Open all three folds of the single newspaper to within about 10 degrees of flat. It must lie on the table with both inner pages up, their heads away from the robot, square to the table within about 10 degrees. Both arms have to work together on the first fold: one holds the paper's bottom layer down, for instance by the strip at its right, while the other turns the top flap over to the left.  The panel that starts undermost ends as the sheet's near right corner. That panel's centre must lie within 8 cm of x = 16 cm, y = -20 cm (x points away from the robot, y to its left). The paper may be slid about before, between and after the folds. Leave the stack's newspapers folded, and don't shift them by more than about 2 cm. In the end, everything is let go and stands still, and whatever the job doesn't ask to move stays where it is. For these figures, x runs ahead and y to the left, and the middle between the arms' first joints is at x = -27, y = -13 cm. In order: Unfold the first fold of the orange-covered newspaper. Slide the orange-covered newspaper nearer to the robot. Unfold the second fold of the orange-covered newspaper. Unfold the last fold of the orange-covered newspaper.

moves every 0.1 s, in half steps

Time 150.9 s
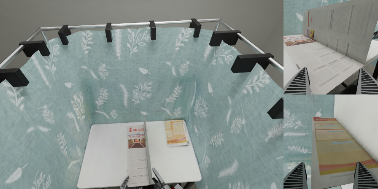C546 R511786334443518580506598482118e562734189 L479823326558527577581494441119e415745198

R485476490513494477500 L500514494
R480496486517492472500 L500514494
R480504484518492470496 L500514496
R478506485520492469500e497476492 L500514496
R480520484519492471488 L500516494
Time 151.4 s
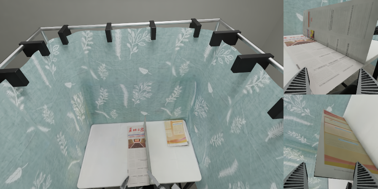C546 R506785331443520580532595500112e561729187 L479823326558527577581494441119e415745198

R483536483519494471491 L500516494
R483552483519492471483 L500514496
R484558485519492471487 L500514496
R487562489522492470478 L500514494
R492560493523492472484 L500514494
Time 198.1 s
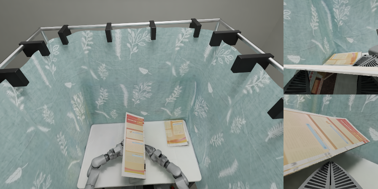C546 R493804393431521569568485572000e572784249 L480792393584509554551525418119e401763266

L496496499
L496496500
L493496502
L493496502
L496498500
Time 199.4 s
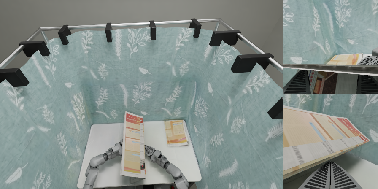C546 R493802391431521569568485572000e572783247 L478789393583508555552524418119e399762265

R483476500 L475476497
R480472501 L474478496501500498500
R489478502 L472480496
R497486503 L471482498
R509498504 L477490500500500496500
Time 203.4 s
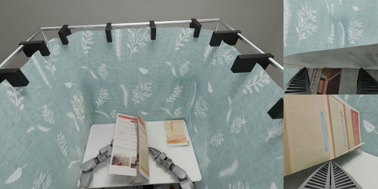C546 R504813391431521569568485572000e575783247 L458783393579487561561502421119e396757267

R500518500 L467528485476486478500
R500522500 L470530484477488476500
R498522499498498499500 L471532485479488477500
R496522499 L469524486486484486500
R496522499497498497500 L468518488493482495500
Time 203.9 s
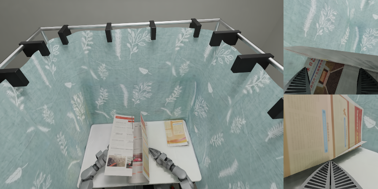C546 R505818392431522569568485572000e576783249 L449787391567485573570479432119e395758258

R501518498492496493500 L483512489498492499500
R507516498488496487500 L497506492
R513506500487496484500
R515502501487498484500
R516500502490498488500
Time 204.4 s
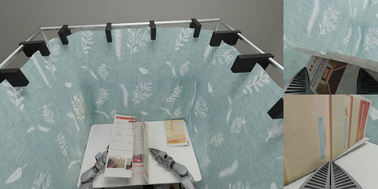C546 R507821392432536564564486576000e579783252 L448789390565486574571479433119e395758256

R515500501491498490500
R516500502496500494500
R515500501
R511504500
R510504497
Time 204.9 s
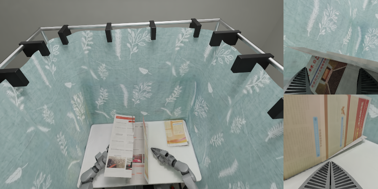C546 R510820392433540563563486576000e581783253 L448788390566485574571479433119e395758255

R512506496
R510506495
R506506496
R503506497
R501506496
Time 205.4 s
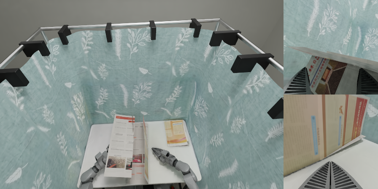C546 R512820393433540563563486576000e582783253 L448788390566485574571479433119e395758255

R501504496
R500504496
R500504496
hold
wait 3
R495500524
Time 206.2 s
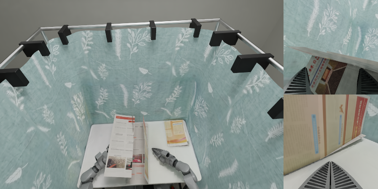C546 R512821393433540562563486576000e582783254 L448788390566485574571479433119e395758255

R489498547
R486496561
R487496563
R489496564
R489496564
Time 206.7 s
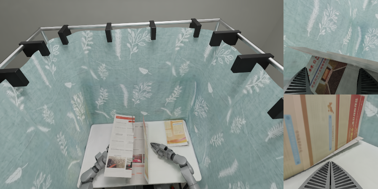C546 R509821405433540562563487577000e579784266 L448788390566485574571479433119e395758255

R487498563
R487496562
R491496541
R487494518 L498502499499498497500
R481496506 L496502499
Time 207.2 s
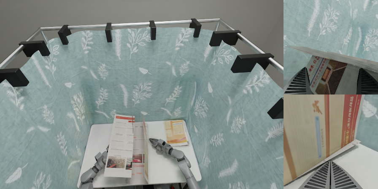C546 R506821415433540562563487577000e576784276 L448789390565485575571478433119e396758255

R481498506 L494502498499496497500
R481500510 L490502498499494497500
R482502513 L491504496497496497500
R484500513 L489502496498496495500
R490500509 L493504497
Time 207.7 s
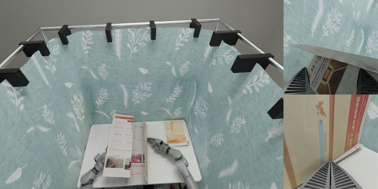C546 R502821417433540562563487577000e573784278 L446789389562484577573476436119e396758253

R490500509 L494504498
R490502509 L492502499
R490502509 L490502498499498497500
R495502507 L494502500
R495500507 L496504499
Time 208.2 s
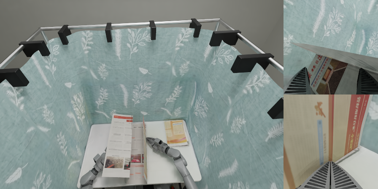C546 R500821418433540562563487577000e572784279 L444789389561484577573474437119e396758252

R493502508 L494502500500498500500
R491502507 L492502499500496500500
R491502507 L492502499
R495500507 L497502497
R499500504
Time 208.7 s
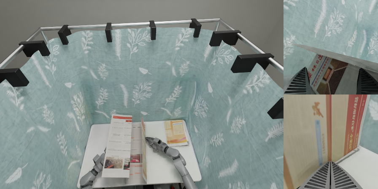C546 R498821419433540562563487577000e571784280 L443789388560484578574474438119e396758252

hold
hold
hold
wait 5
R495500502
R490500503 L499500497
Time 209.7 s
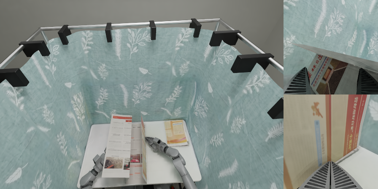C546 R497820419433540562563486576000e571784280 L443789388560484579574474438119e396758251

R490502503
R493504502 L497502497
R520498482499502502500
R545492461500504504500
R544500457
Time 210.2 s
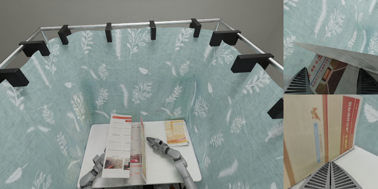C546 R501818416434538564565486575000e572784275 L443789388560484579574474438119e396758251

R537500448500502504500
R543490443502504507500
R539494442500504506500
R537494441500504506500
R540490438502504507500
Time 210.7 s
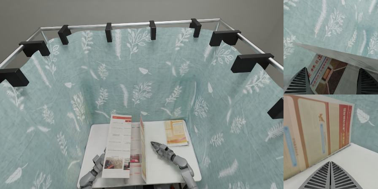C546 R511815404434534567568489572000e577784260 L442790388560484579574474438119e396758251

R540490440502504507500
R539490438502504507500
R537486435502506507500
R533488435502504507500
R529486434502504507500
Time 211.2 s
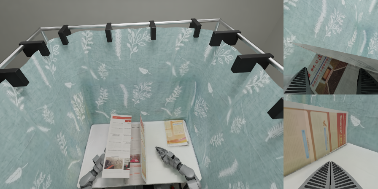C546 R521810390435528571572491569000e580781242 L442790388560484579574474438119e396758251

R526484431502506507500
R524484432502506507500
R518486430503506508500 L490494498501496498500
R512484428503506508500 L480488497503492497500
R512484430501506509500 L480488497503492497500
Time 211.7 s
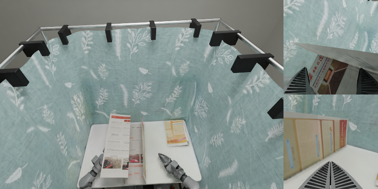C546 R524806375437523575575493566000e579774225 L440788387557482580576474440119e396758250

R512482430501506509500 L478490496503492497500
R509482426503508508500 L476490495503490497500
R507484430503508508500 L478490496503490497500
R503486429503506508500 L479492492503492497489
R502484426503506508500 L478492490505490498489
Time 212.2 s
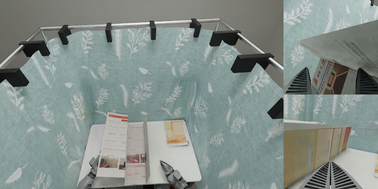C546 R526800357441515579580496560000e575761207 L433785386550478584580475446110e397758246

R504484427502506507500 L478492490505490498495
R504484427502506507500 L483494489503492499488
R502482426502504505500 L483494489503490499488
R501486430503502503500 L485494488503490497495
R495486430 L490496486505492498486
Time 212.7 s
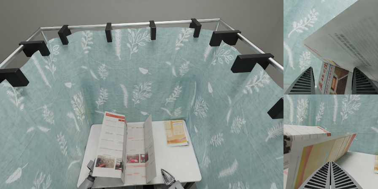C546 R526794340443509581582498558000e571748196 L428783384542474587584475452090e399759241

R491486428501500503500 L490494486504490500486
R492488441 L493498489504492501494
R514512469498502499500 L496496488504492500489
R536530490494504498500 L494494487505488498488
R529522496 L499498491503492499495
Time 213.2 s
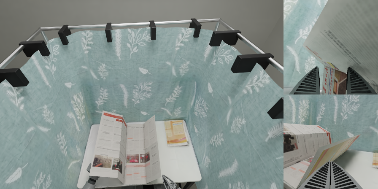C546 R528795331444510582583499556000e570741192 L425781381534471589588476458067e401761238

R521522495496502499500 L502498494502496501494
R525528497 L500496496502496501494
R526526499499502497500 L500494496
R515512501 L503498497
R511510500 L504498500499498502500e507504492
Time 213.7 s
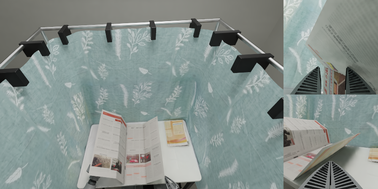C546 R533801331446513583584499555000e571742193 L424780380531470590589477461061e402761236

R513512499498500499500 L504496500e505504491
R513512500 L506500500
R509512499 L506502500
R509512499499500497500 L506500500
R511508500 L506500500
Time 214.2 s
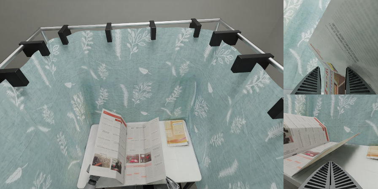C546 R535804331446514583584499555000e572743193 L424779380530470590590477462061e402761235

R511508500 L506502500
R509510499498502499500 L506502500
R506504500 L506500502
R504502500 L506502502
R504502500 L502502501
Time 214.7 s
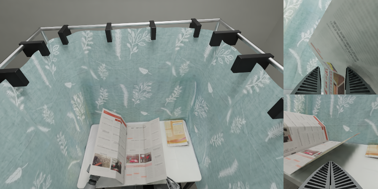C546 R536805331446515583584499554000e572744194 L424779380531470590590477462061e402761235

R504502500 L503502499
R503502499
R503502499
R503502499
R503502499
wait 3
R500504500 L500494500
R498506499 L500488500
R502508501 L497486501
R503510503501500498500 L497488501
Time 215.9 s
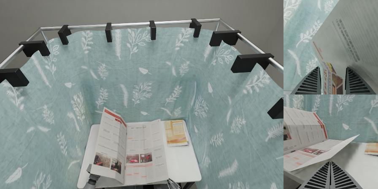C546 R537808330447516583584499554000e572744194 L425777380531470590589477461061e401760234

R507520505499502497500 L497488501
R511530504495502496500 L496486500
R512536502495502496500 L496486500
R510540502495504496500 L496486500
R507538503495504496500 L496492500
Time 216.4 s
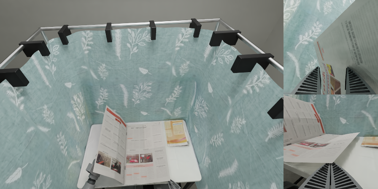C546 R540816331450521584586499551000e571746195 L425774380532470590589478461061e400758233

R503534503495502496500 L496498500
R499524497 L495498502
R497514490498500499500 L495498502
R494504481 L496500500
R494500476
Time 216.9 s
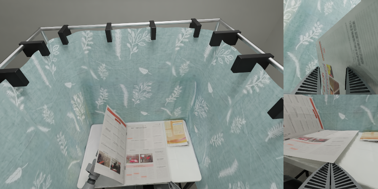C546 R542821328452524584587499550000e570746195 L424774380531470590589477462061e400758233

R494500476
R493498480
R492498482
R493498485
R492498486
